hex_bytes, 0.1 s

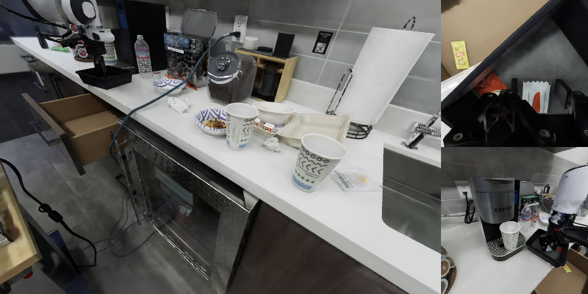R -519 298 860, -1 100 -1, -41 0 91, 54. Camera 313, 6 59 80, 100 -9 0

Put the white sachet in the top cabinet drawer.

8008008008007F97FE61C
